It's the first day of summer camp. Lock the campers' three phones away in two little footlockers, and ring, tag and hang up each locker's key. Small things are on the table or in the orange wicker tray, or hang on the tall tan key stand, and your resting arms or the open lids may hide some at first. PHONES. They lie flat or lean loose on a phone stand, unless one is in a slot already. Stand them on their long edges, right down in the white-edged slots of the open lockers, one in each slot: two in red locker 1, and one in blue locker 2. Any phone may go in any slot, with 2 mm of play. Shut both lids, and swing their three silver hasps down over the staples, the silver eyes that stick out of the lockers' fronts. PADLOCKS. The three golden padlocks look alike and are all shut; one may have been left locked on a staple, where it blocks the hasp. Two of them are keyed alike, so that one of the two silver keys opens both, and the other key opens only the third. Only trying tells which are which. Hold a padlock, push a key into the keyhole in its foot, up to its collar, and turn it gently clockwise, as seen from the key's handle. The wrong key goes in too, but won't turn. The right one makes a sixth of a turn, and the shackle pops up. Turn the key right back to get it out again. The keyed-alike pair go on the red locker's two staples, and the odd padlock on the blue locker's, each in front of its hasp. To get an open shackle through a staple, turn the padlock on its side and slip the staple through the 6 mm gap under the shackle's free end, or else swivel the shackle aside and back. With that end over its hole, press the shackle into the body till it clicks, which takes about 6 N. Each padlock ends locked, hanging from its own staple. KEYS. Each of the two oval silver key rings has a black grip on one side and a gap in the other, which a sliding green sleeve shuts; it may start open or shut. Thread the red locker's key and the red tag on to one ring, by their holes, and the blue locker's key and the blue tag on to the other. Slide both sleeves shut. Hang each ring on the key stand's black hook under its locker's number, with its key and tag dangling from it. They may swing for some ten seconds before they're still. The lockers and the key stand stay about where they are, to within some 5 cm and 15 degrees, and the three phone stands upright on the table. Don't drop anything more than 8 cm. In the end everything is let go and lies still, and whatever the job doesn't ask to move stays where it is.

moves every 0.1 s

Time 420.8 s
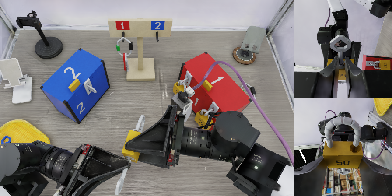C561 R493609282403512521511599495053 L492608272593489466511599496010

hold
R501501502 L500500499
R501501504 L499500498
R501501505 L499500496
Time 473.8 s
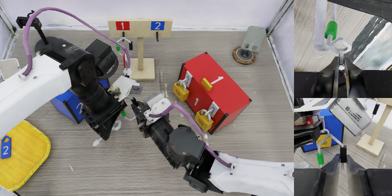C561 R494632320443501582582491557010 L475640301536591479557461428010

L501499497
L501499498
L502500499
L502500499
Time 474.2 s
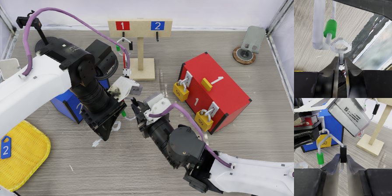C561 R494632320443501582582491557010 L475640300536591478557460428010

L502500500
hold
hold
hold
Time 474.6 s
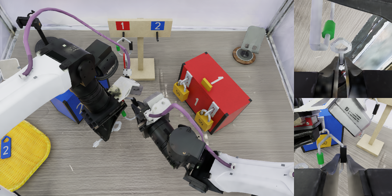C561 R494632320443501582582491557010 L475640300537590478557459428010

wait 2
L499503500
L498506501
L498507501
L498507501
L499507500
L499507500
L499506500
L499505501
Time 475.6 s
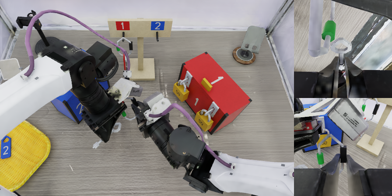C561 R494632320443501582582491557010 L475641300536590477557459429010

L500503502
L500501502
hold
hold
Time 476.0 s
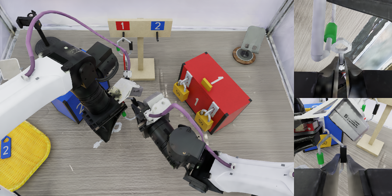C561 R494632320443501582582491557010 L475642300537590477557459428010

hold
L498501501
L498501501
L498501501
L498500501
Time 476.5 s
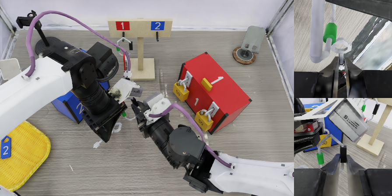C561 R494632320443501582582491557010 L475642300536590477556459428010

L498500501
L498500501
hold
hold
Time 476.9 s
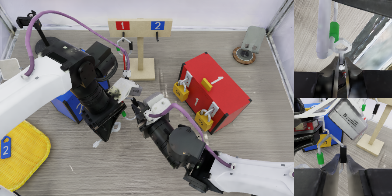C561 R493632320443501582581491557010 L475642300537590477556459428010

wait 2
R498500498
R496500496500499500491
R495500494500498500491
R495500494
R497500496
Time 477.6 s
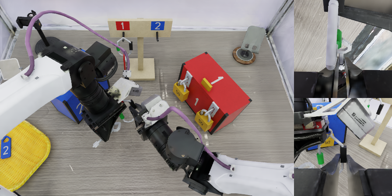C561 R492632318441501580580491559010 L475642300537590477556459428010

R496500496500499500491
R496500496500499500491
R497500497
R497500496500499500491
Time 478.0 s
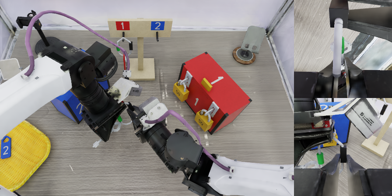C561 R491632316439501579579491561010 L475642300537590477556459428010

R497500496500499500491
R497500497
R498500498
R498500498
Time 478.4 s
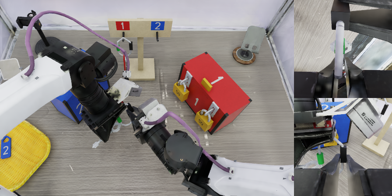C561 R490633315439502580579491561010 L475642300536590477556459428010

R498500499
R498500499
R498500499
R498500499
R498500499
R498500499
hold
hold
R499499499
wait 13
L500498502
L500497503
L499495503
L498493504
L498491505
L498490505
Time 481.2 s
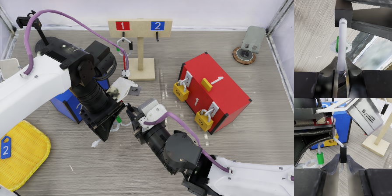C561 R490632316439501580579491560010 L474641301536590476557459429010

L499490505
L499489505
L499491505
L500492504
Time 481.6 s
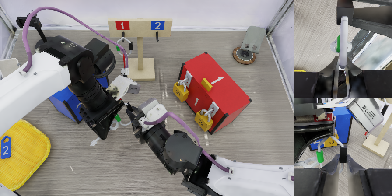C561 R490632316439501580579491560010 L474640301536590476557459429010

L500494504
L501494503
L501494503
L501494503
L501495503
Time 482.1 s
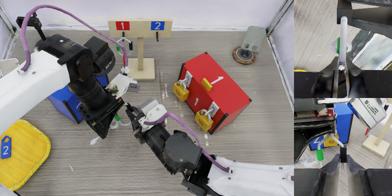C561 R490632315439501579579491561010 L474639302536590477556459428010

L500497501
R502501502
R503501503 L498501498
R503501503 L499501498
R503501503 L499501498
R503501503 L499501498
R502501502 L499501498
R502501502 L499500498
R502501502 L499501498
R502501502 L499501498
R502501502 L499500498
R502501501 L499501498
hold
L501500498
L503500498
L503500498
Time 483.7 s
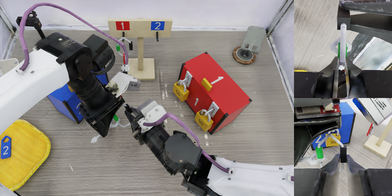C561 R489632315438501578578491562010 L474639302537590478556459428010

L503500498
L503499498
L503499498
L503499498
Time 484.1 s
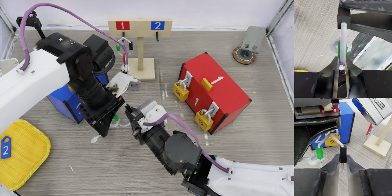C561 R489632315438501579578491562010 L474639302537590478556459428010

L502499499
L502499499
hold
hold
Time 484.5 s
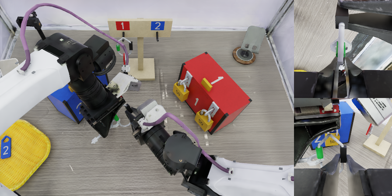C561 R490632315439502579578491561010 L474639302537590478557459428010

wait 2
R499499499
R498500497500498500490
R497499496
R496500495
R496500496
R497500496
R497500496
R497500496
R497500496
R497500496
R497500497
R498500498
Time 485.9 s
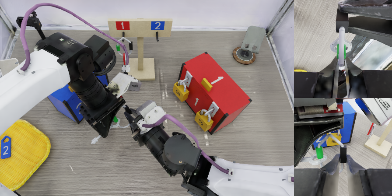C561 R489632314438502578578491562010 L474638302537590477557459428010

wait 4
L501502500501500498491
L502504500502500497491
L503507499503499495491
L505509498504499493491
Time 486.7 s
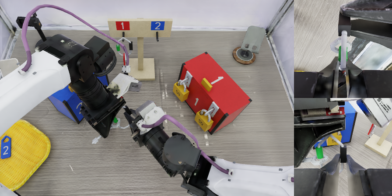C561 R489633314437502578578491562010 L475640302537590478556459428010

L505506497504499493491
R500497501 L506503499506498490491
R500496501 L507503499507497489491
R500496501 L507503499506496489491
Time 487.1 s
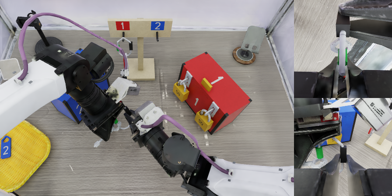C561 R489633313437503578577491563010 L475643301542589482555459427010

R500496501 L508503500507495488491
R500496501 L509504501508494487491
R500496501 L508504501507495488491
R500497501 L509502503509494486491
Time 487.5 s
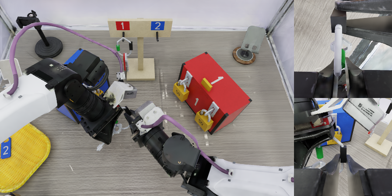C561 R489633313437503578577491563010 L476645300549586489555459427010

R500497501 L509502504509494486491
R500498501 L508502503508494487491
L509501505508494486491
L510502505508494486491
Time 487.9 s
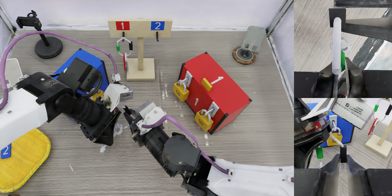C561 R489632313437502578578491563010 L477646299556583496555459427010

L509502505508494487491
L510501506509494486491
L510501506509494486491
L510501506508495487491
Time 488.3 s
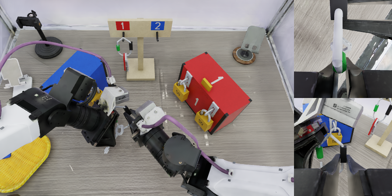C561 R489632313437502578578491563010 L479648300564577505555459427010

L509500505508495487491
L509500505507495487491
L507499505507496489491
L506497505505497492491
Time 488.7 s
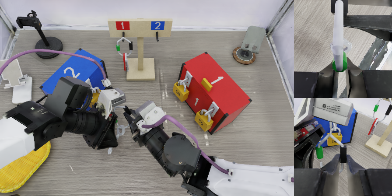C561 R489632313437502578578491563010 L481650300569571512555458428010

L505497505503499494491
L504497504503500495491
L503497503503500496491
L503498503503500496491
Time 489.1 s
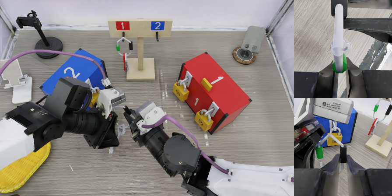C561 R489632313437502578578491563010 L481650300570570513555458428010

L502498503502500497491
L501497502502500497491
L501497502
L500498501
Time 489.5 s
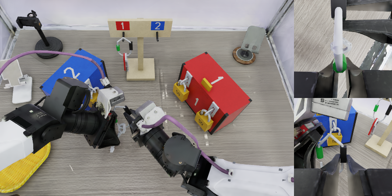C561 R489632313437502578578491563010 L482649301572567514553458427010

hold
hold
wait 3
L499501500499500501514
L499501500499500501514
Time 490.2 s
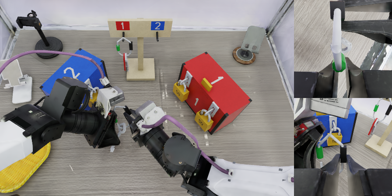C561 R489632313437502578578491563010 L482649301573567514553458427016

L499501499499500501513
hold
hold
hold
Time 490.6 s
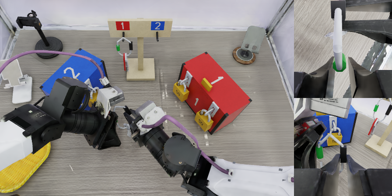C561 R489632313437502578578491563010 L482649301573567514553458427023

hold
hold
hold
hold
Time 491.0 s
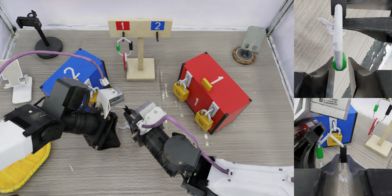C561 R489632313437502578578491563010 L481649300572568514554457427023

hold
L501499502
L501499502
L501499502
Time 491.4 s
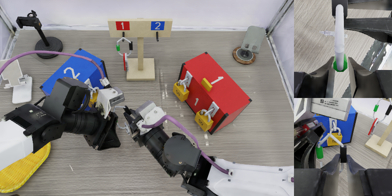C561 R489632313437502578578491563010 L481649301572568513554457427023

hold
hold
hold
hold
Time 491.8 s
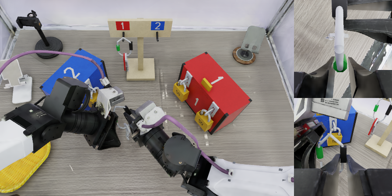C561 R489632313437502578578491563010 L482649301572568513554457427023

hold
hold
hold
hold
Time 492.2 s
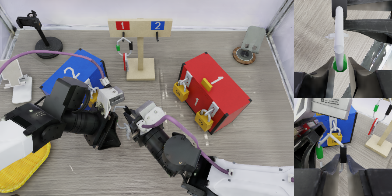C561 R489632313437502578578491563010 L482649301572568513554457427023

hold
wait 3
L496499498
L492498495
L481496490
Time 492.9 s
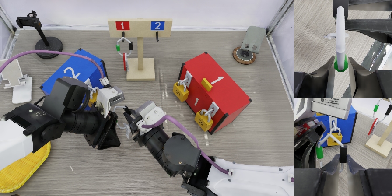C561 R489632313437502578578491563010 L481649301572568514554457428023

L471494484500499500500
L460496480499496502529
L454503475496494505529
L465510477494497505521
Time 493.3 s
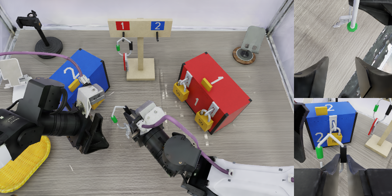C561 R489632313437502578578491563010 L470644300570567523560460431051

L464515479491494507500
L461519482490491509500
L463518484491491508500
L459517485492489509500
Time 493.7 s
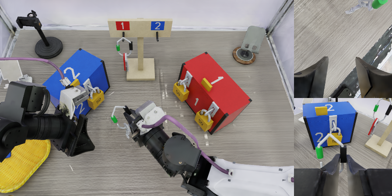C561 R489632313437502578578491563010 L460646299564572526569460440051

L456518485491488511500
L461518486491489510500
L458519485491487511500
L457518485491487511500
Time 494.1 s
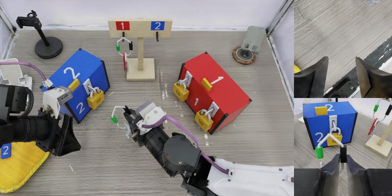C561 R489632313437502578578491563010 L449648299555578531580463453051

L461516485492489510500
L458517485491488510500
L458517484490488511500
L463516485491489509500
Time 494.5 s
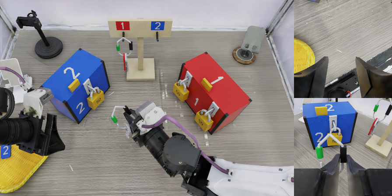C561 R489632313437502578578491563010 L437650298543583535589467468051

L461515486491488510500
L459515486491488510500
L464514487491489509500
L461514487491488509500
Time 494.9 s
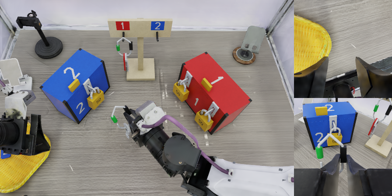C561 R489632314437502578578491563010 L426652297532587537595473483051

L460512488491488510500
L464510489492489509500
L461510490492488510500
L459508491492488510500
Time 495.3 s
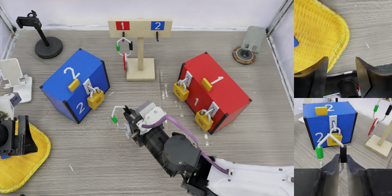C561 R489632314437502578578491563010 L414655296519592534598480499051

L463507492493489509500
L460507494493487510500
L458507495494487511500
L462506496495488510500
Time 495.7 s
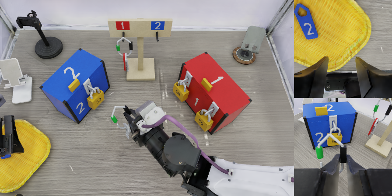C561 R489632314437502578578491563010 L403657294508595530598487515051

L463508497495488509500
L468509498496490509500
L470509499496490508500
L477507499497493506500
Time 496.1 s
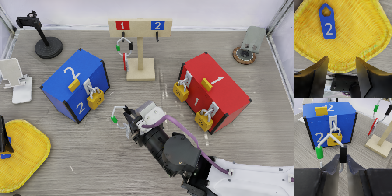C561 R489632314437502578578491563010 L394660294499596527597494524051

L483508500498495505500
L487509501499496504500
L490511501499497503500
L492513499498496502500
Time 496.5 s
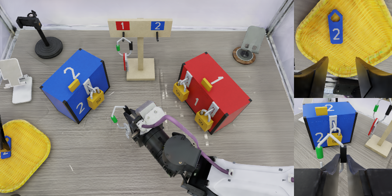C561 R489632314437502578578491563010 L391661296496596527596497526051

L494513497498497502500
L497514495497497501500
L499516494497497501500
L500516493497497500500
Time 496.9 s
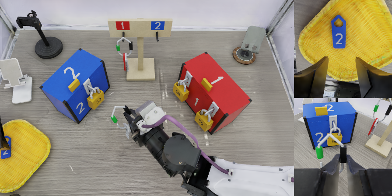C561 R489632314437502578578491563010 L389663297494596528596498528051

L501514492497498500500
L501511492497498500500
L501509492497499500500
L502509491496499499500
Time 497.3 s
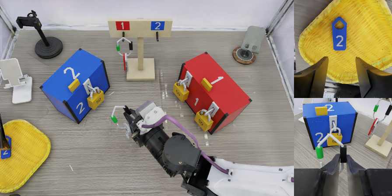C561 R489632314437502578578491563010 L389664298493596528596499528051

L503509490496499499500
L503509490496498499500
L502507491497499500500
L501504494
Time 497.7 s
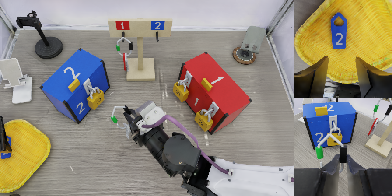C561 R489632314437502578578491563010 L390666296494597525596499528051

L500501497
hold
hold
hold
L499504502
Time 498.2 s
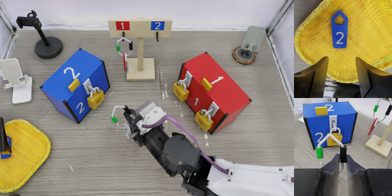C561 R489632314437502578578491563010 L389667295493597525596499529051

L498508503
L498513504
L497516505
L497516505
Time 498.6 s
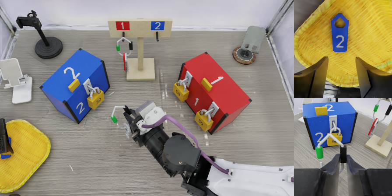C561 R489632314437502578578491563010 L389669296493597525596499529051

L497514506
L497511506
L497511505
L498511505
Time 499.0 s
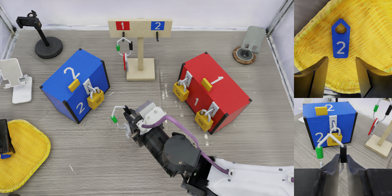C561 R489632314437502578578491563010 L388673297493597525596499529051

L498511504
L499509504
L499506503
L500504502
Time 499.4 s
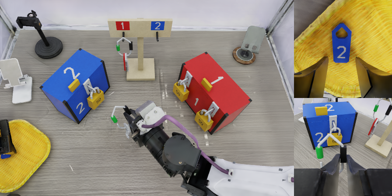C561 R489632314437502578578491563010 L388675297493596526596500529051

L500503501
L501503501
L501503500
L502502500
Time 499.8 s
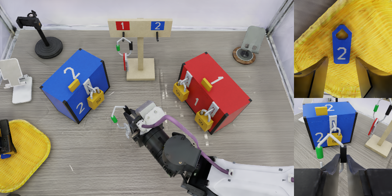C561 R489632314437502578578491563010 L388676298493596525596500529051

hold
hold
hold
L501501500
L501502500
L500502500
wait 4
L500502500499501500460
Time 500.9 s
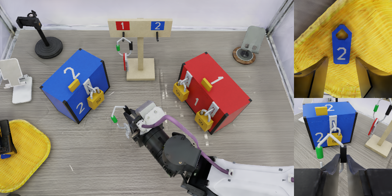C561 R489632314437502578578491563010 L388676298493597525596499529046

L500501500500501500460
L500501500499501500460
L500501499499501500472
L500502499499501500472
